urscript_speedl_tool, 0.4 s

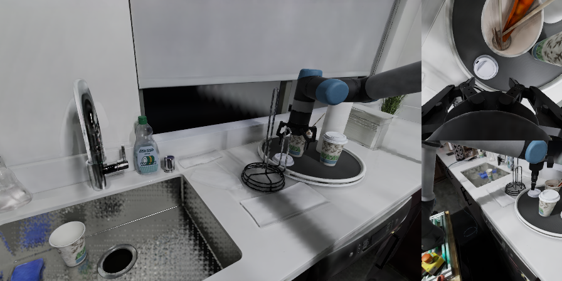R 351 358 757, -2 100 -1, 94 2 -34, 85. Camera 459, 1 41 91, 100 -4 0

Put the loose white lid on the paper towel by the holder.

speedl(in_tool([-0.001, 0.000, 0.003, 0.01, 0.00, 0.00]), a=5)
rq_move(0)
